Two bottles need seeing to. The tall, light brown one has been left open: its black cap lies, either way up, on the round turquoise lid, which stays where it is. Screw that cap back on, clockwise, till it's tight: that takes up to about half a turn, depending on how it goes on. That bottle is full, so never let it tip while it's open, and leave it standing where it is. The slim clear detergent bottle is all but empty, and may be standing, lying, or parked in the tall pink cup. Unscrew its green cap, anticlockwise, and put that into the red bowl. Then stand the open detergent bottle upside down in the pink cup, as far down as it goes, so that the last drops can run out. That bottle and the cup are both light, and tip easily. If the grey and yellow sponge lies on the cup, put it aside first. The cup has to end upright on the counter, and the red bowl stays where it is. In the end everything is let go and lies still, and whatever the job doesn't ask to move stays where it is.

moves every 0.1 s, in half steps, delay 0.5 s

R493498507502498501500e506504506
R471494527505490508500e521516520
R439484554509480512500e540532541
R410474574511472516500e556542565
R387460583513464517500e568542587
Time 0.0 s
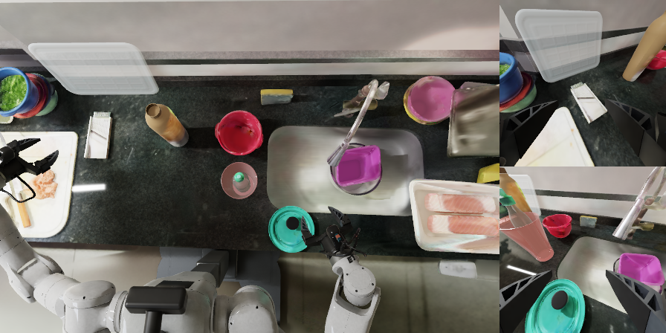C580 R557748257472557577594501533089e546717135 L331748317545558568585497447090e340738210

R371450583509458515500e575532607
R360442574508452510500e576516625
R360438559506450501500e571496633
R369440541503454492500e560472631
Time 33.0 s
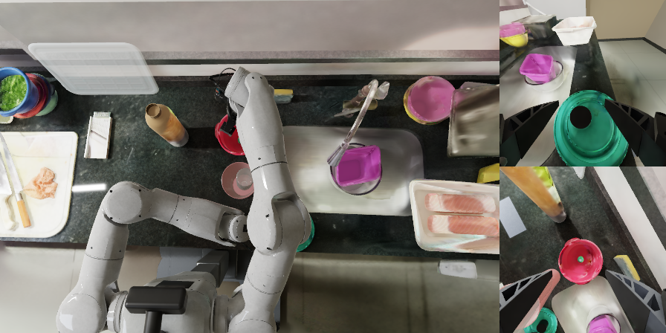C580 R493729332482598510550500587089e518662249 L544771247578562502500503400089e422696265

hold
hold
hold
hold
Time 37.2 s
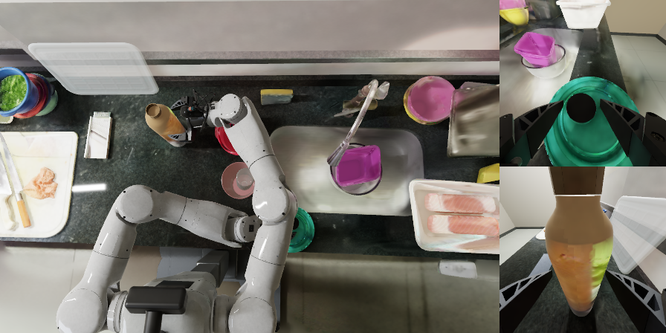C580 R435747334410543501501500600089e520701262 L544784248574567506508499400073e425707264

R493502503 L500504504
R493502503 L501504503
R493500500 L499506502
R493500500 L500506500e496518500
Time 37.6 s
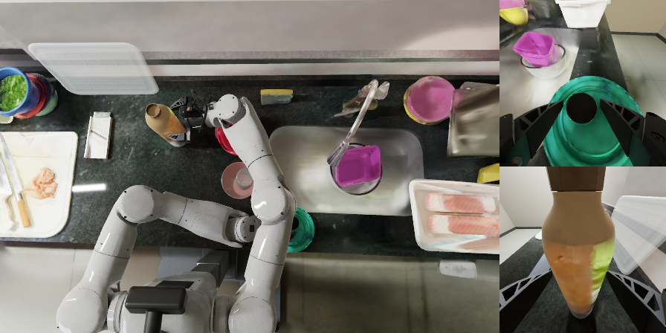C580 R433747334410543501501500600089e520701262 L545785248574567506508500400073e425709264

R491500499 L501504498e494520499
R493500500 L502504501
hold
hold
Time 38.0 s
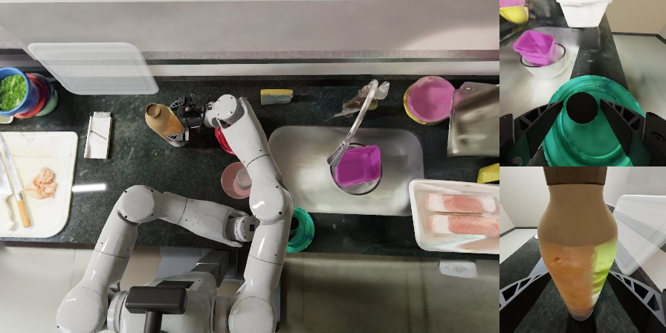C580 R432748334410543501501500600089e518702262 L545786248574567506508499400073e425711264

R499498502500502500479 L499498502502502501462
R499498502500502500479 L499498502502502501462
R500498500500500500485 L499498502501500498475
R500498500500500500486 L500500500500500500486
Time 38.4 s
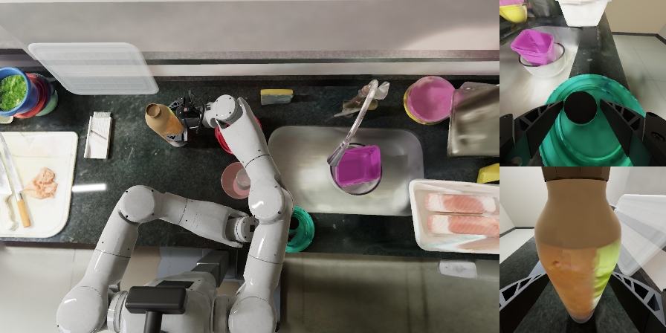C580 R431748334410543501501500600089e518702262 L545787248574567506508499400073e424713263

R500500500500500500486 L498500499500500500486
L500500500500500500486
hold
hold
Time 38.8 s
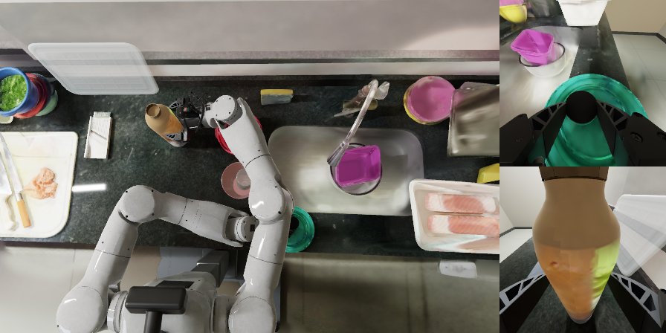C580 R431748335410543502502500600083e518702262 L545787248574567506508500400049e424713263

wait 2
L500486500
L498472499
L474460500500498504490
L451456500497494508490
L436466500497492508490
L430480499499492509490
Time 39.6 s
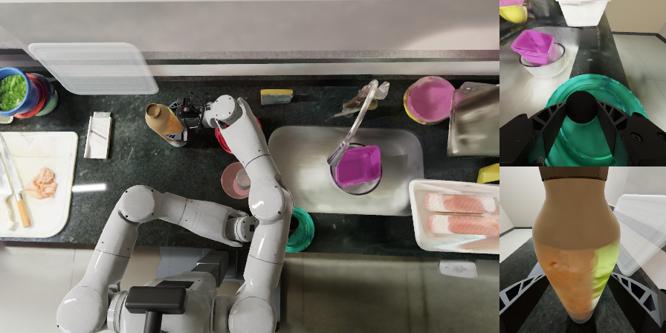C580 R431748334410543502502500600083e518702262 L545787248574567506508500400049e424713263

L426488499498492511490
L455492500499494506490
L455490505499494506490
L437486503497490508490
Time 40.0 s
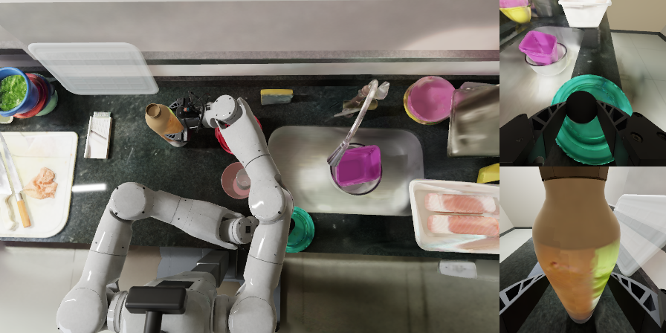C580 R431748334410543502502500600083e518702262 L538780247572570507510499401049e419709266

L426480506497488508490
L453488504499494506490
L455484508499492506490
L442478511500488507490
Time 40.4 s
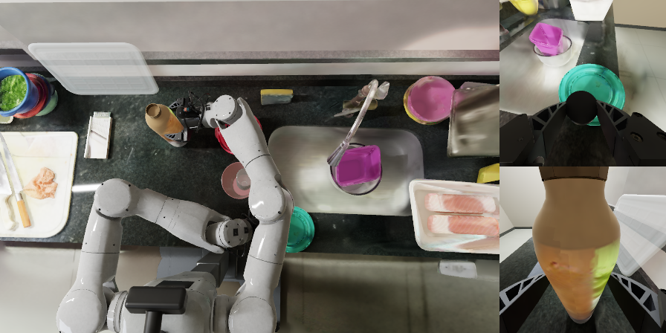C580 R431748334410543502502500600083e518702262 L526777247567574509516498401049e411705267

L431474513500486507490
L454482509500492504490
L458478514500490504490
L446472518499486506490
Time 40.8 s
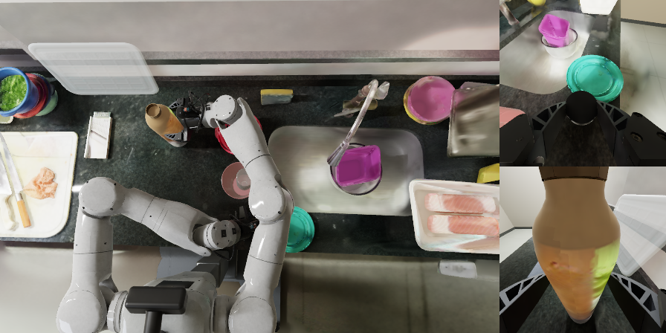C580 R431748334410543502502500600083e518702262 L515775247562577512522497403049e402702268

L439464523501484506490
L459476517502488504490
L451464526502482504490
L428448540501474506490
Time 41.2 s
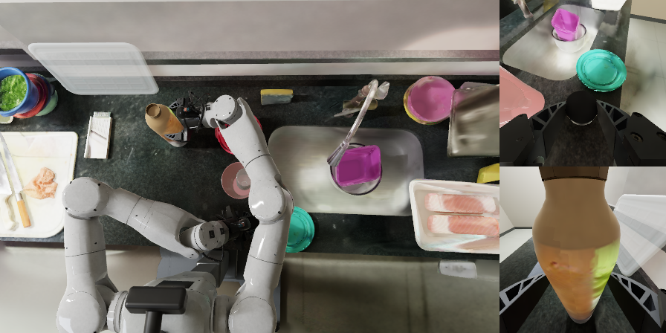C580 R431748334410543502502500600083e518702262 L504771249558580516530498405049e394698268

L422432558502468504490
L426428562503466502490
L432426568506466501490
L435424570507464500490
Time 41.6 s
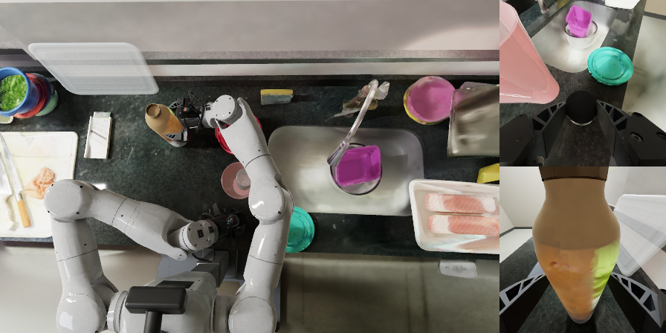C580 R431748334410543502502500600083e518702262 L494766253552582522540499408049e386693266

L442424575507462500490
L444424578507462500490
L448426581510462499490
L448428581511462497490
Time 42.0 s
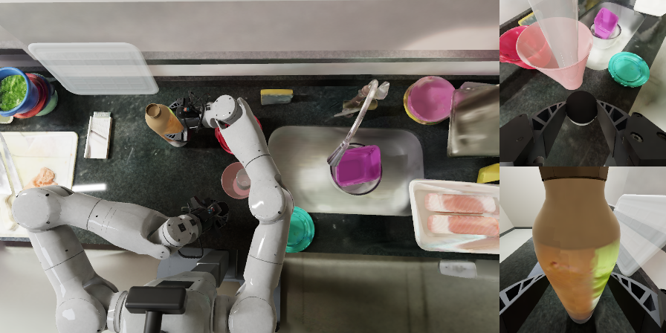C580 R431748334410543502502500600083e518702262 L479753263543584533559501420049e375685261

L452434578509462496490
L451436580509460496490e496458476
L452440578509462496490e501454475
L449440579511462497490
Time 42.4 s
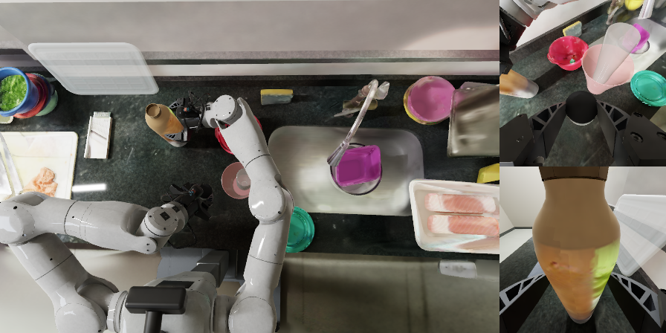C580 R431748334410543502502500600083e518702262 L468741276533583545576504436049e368679256

L453452568510466499490
L461462556508470498490
L469470547506476499490e512472489
L466472547506476499490e511468486
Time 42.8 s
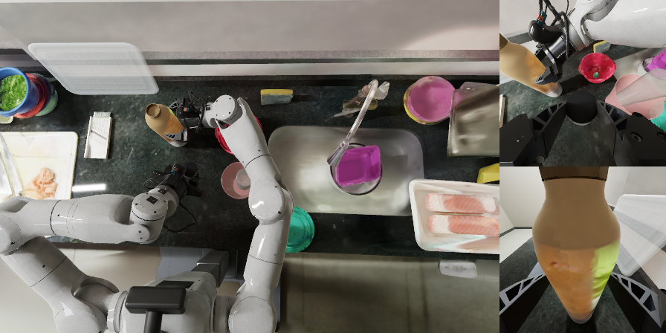C580 R431748334410543502502500600083e518702262 L457727294519579558593505463049e365672251

L460468553508472498490
L463474545508476498490
L469480539508480498490
L472484534507482497490e510482492
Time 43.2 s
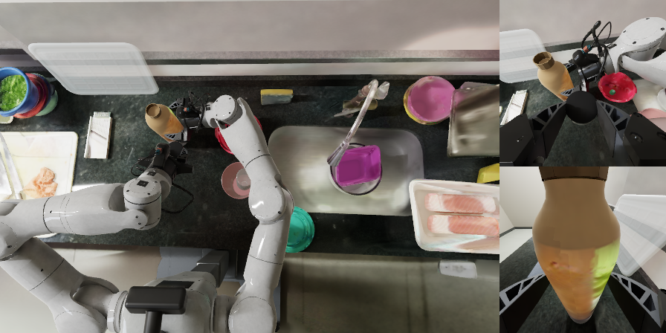C580 R431748334410543502502500600083e518702262 L447718307506575566599505486049e366667249

L475488529506484499490e509478489
L479486522504488500490
L484490518503490499490
L488494511503494499490
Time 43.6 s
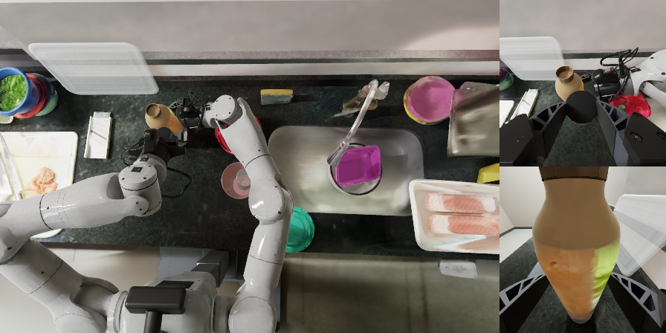C580 R431748334410543502502500600083e518702262 L440713316495571570600504503049e368663247

L491496511503494499490
L491496511503494499490
L491496511502494501490e507486493
L489496510500494500490e508484491
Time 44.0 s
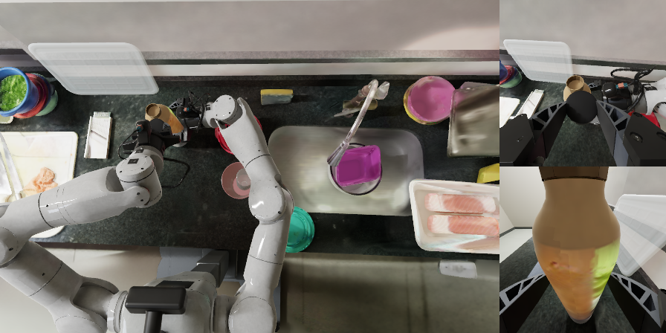C580 R431748334410543502502500600083e518702262 L435710322489569571599502514049e369661246

L491492511503494499490
L495494509
L498498503
hold
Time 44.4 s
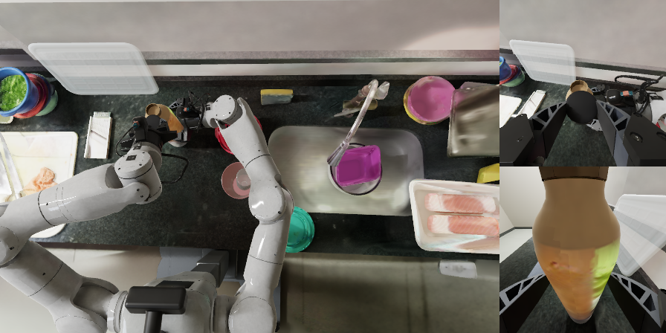C580 R431748334410543502502500600083e518702262 L433709324486568572598501518049e370660246

hold
hold
L500500504
L499500506
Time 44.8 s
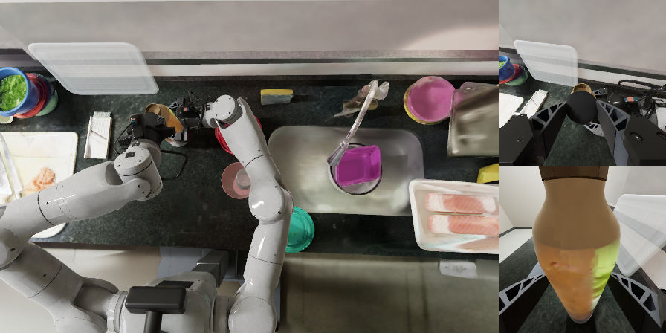C580 R431748334410543502502500600083e518702262 L432709326484568572598500522049e371659245

L498500511
L499502513
L498504511
L498504511
L499504513
L500504512
L500504512
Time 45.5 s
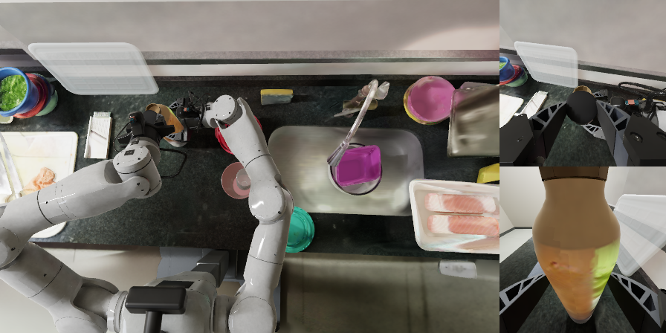C580 R431748334410543502502500600083e518702262 L431708327484567572598500522049e371659245

L499504513
L498504511
L498504511
L499502513
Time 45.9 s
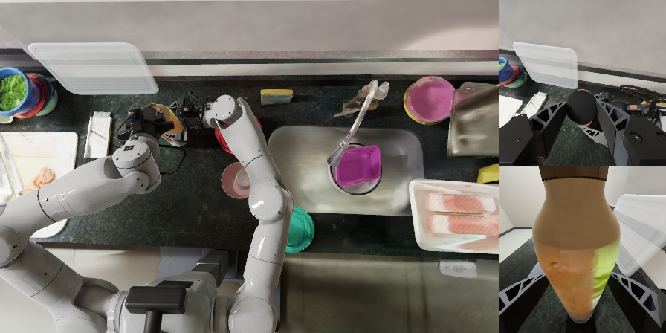C580 R431748334410543502502500600083e518702262 L431708330484567572598500522049e371659246

L499504513
L500504512
L499504513501500503490
L498504511
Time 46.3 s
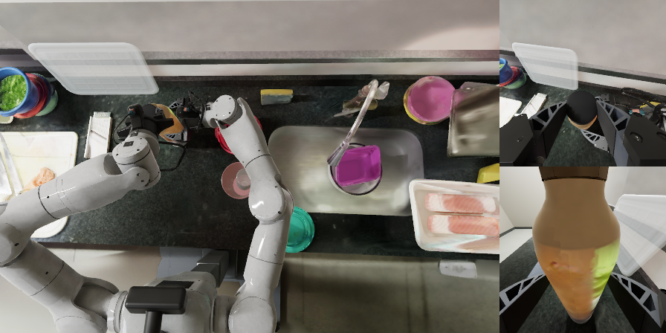C580 R431748334410543502502500600083e518702262 L430709332484567572598500522049e372660247

L498506511
L499506513
L499512509
L501516503
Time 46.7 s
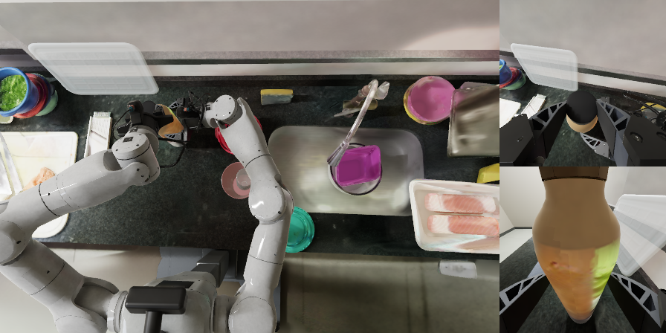C580 R431748334410543502502500600083e518702262 L430709334484567572598500522049e372660247

L502518501
L501518498
L501514498
L501514498
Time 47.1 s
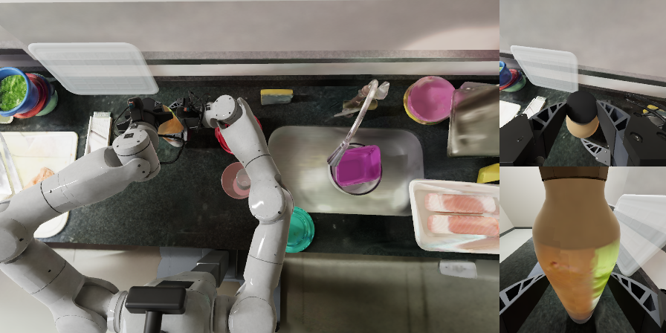C580 R431748334410543502502500600083e518702262 L429709337483567573598501522049e373661248

L500516500
L500514500
L500512500
L498516499
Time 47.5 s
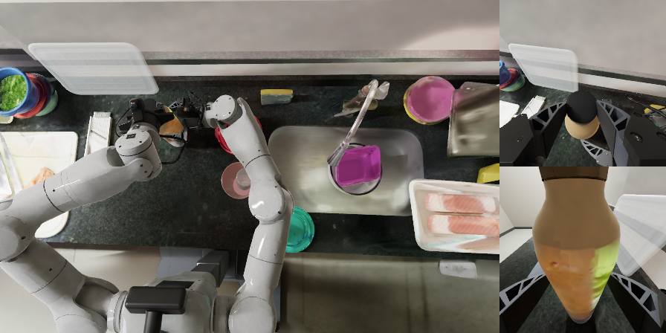C580 R431748334410543502502500600083e518702262 L429712337483567573598501522049e373661249

L500500500
L500500500
hold
hold
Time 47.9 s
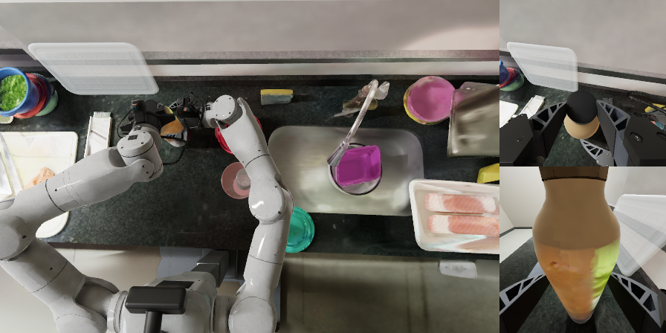C580 R431748335410543502502500600083e518702262 L430713337483566573598501522049e373662249

hold
hold
L500504500
L500506500
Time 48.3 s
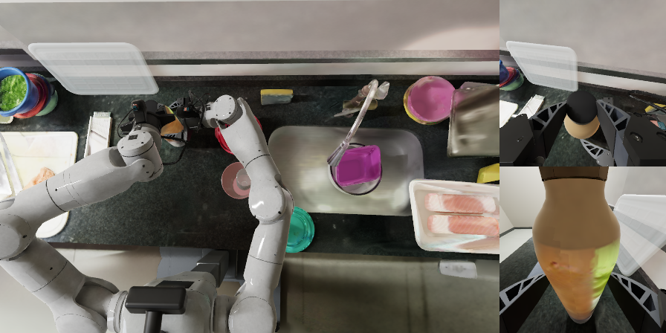C580 R431748335410543502502500600083e518702262 L430714337483567572598501522049e373662249

L500510500
L500512500
L500514500
L500514500
L500516500
L500520500
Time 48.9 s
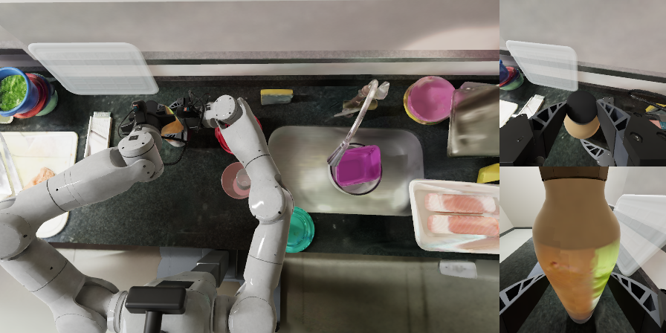C580 R431748335410543502502500600083e518702262 L430715337483567572598501522049e373662250

L500500500500500500490
L500500500
hold
hold
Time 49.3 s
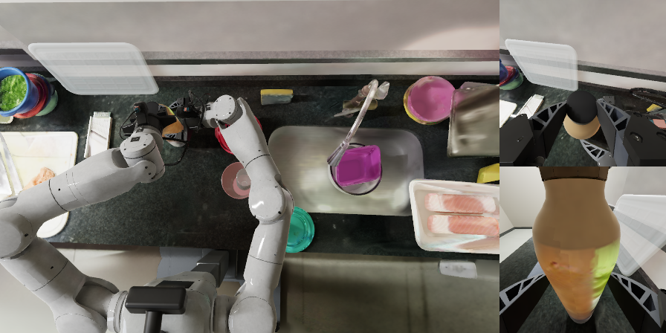C580 R431748335410543502502500600083e518702262 L430717337483566573598501522049e373663250

hold
L501504498500506500490
L499506497500512500490
L501510498500526500490
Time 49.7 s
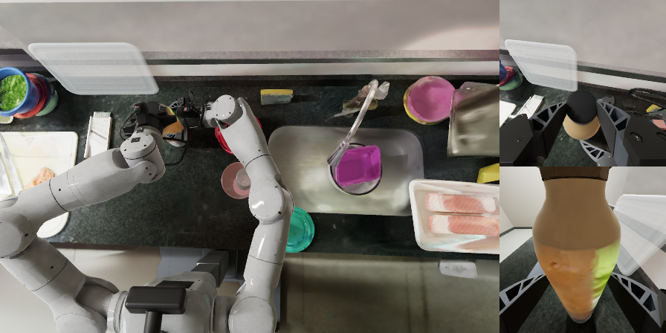C580 R431748335410543502502500600083e518702262 L430717337483566573598501522049e373663250

L501512498498534499490
L499514497498536499490
L498516496498536499490
L499516494496538500490
R497500498 L499516494496538500490
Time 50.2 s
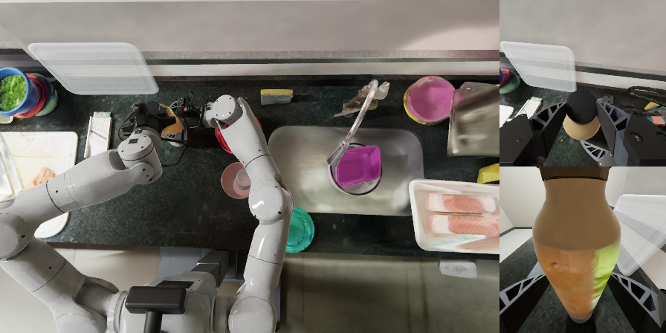C580 R431748335410543502502500600083e518702262 L430717338488565575599501515049e370664249

R497500498 L499516494496536500490
R497500498 L499516494496536500490
R497500498 L499514494496538500490
L499512494496538500490
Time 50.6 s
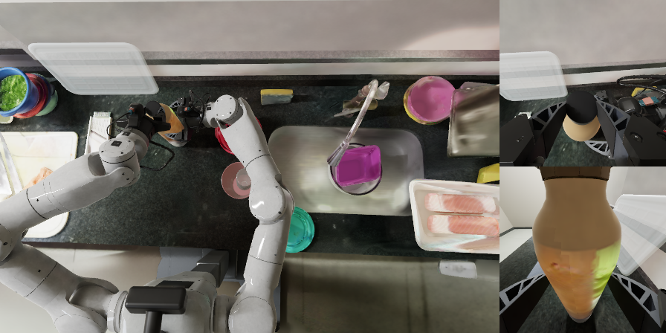C580 R432748335410543502502500600083e518702262 L431717338509564576599501488049e360667244

L499510494497536498490
L500508496498536499490
L500506496498536499490
L502504497497536501490
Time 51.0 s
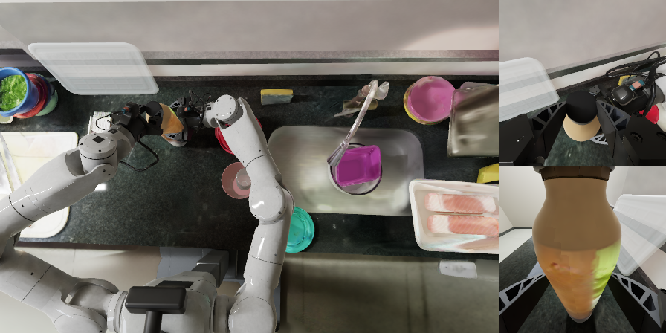C580 R432748335410543502502500600083e518702262 L432717337529565571592502460049e352672240

L502504497497538501490
L502504497498538499490
L502504497498538499490
L505504496497538501490
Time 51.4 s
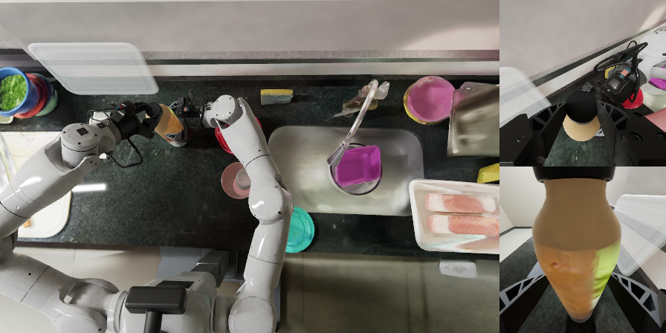C580 R431748335410543502502500600083e518702262 L432718337545565561580502439049e348676238

L505504496499536502490
L505504496499538502490
L505504496497538501490
L507504497497536501490
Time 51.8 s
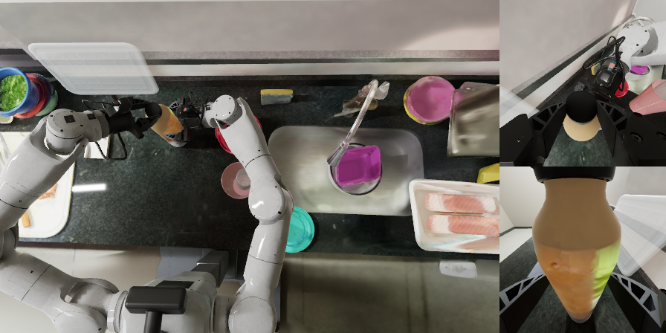C580 R431748334410543502502500600083e518702262 L432718336562565544557501418049e350677240

L506504499498526499490
L506504499500518500490
L506504499500510500490
L506504499
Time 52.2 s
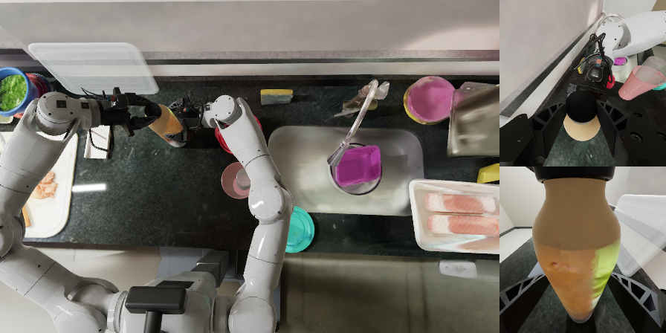C580 R431748334410543501501500600083e518702262 L432718335571566525532502405049e355676245

L506504499
L504504498
L504504498
L504504498
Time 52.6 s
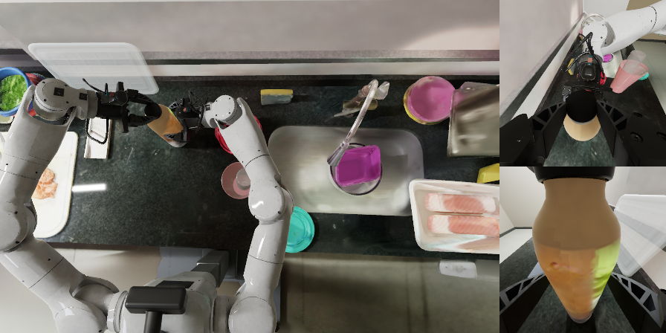C580 R431748334410543501502500600083e518702262 L432718335575565513516502401049e361676250

L504504498
L504504498
L504504498499502502523
L504504498499502502523
L503502499500500500517
L500498500
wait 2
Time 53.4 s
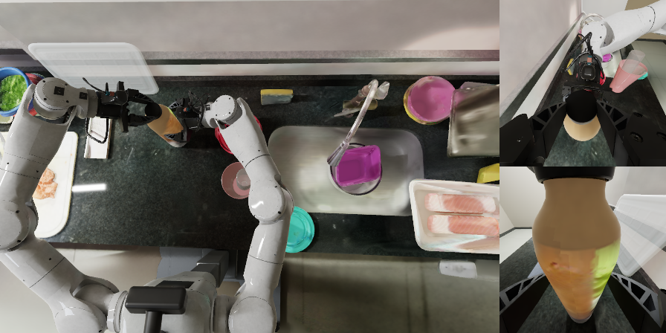C580 R431748334410543501502500600083e518702262 L432718335575565512515501401049e362676251

hold
L502498501500494500500
L501498503500488500500
L500498500500476500500
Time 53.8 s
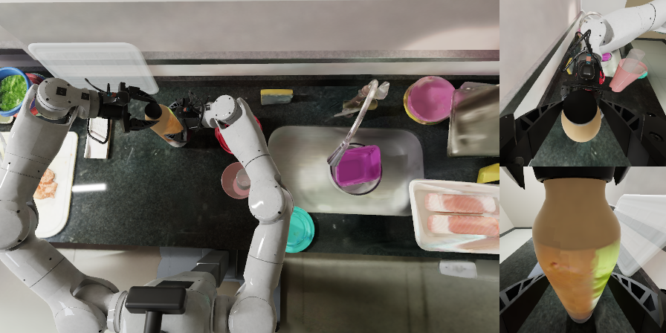C580 R431748334410543501502500600083e518702262 L432719335574566512515501401071e362676251

L497500501500466500500
L498498496500464500500
L498496499501464498500
L499496497501464498500
L499498497500464500500
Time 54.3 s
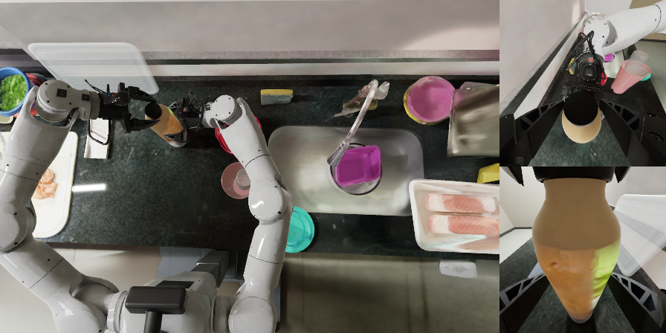C580 R431748334410543501502500600083e518702262 L433719336573566517522501402071e360676249

L500498496500464500500
L500498496500464500500
L500500496499464502500
L501500494499464502500
